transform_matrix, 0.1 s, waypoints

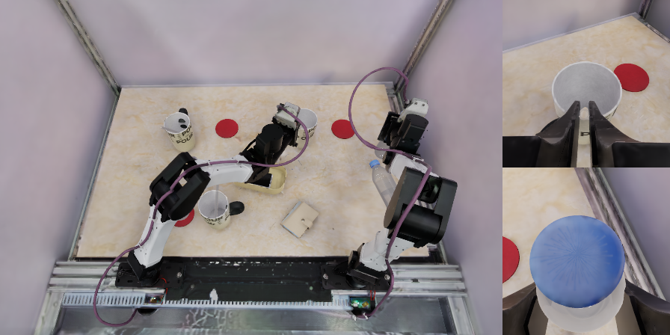R 443 -469 128, 86 -31 -41, -33 -94 2, 54. L 450 -144 166, 86 -51 -6, -51 -86 7, 9. Camera -150 -35 966, 48 4 -88, 2 -100 -4
right matrix: 0.391 -0.331 0.859 0.443 -0.120 -0.943 -0.309 -0.469 0.913 0.017 -0.408 0.128; gripper: 0.054
left matrix: 0.086 -0.511 0.855 0.450 0.027 -0.857 -0.514 -0.144 0.996 0.067 -0.060 0.166; gripper: 0.009

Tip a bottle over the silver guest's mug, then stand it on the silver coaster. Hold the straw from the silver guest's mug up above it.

right matrix: 0.562 -0.248 0.789 0.440 0.160 -0.903 -0.398 -0.442 0.812 0.349 -0.468 0.174; gripper: 0.041
left matrix: 0.081 -0.501 0.862 0.437 0.049 -0.862 -0.505 -0.131 0.996 0.083 -0.045 0.242; gripper: 0.000
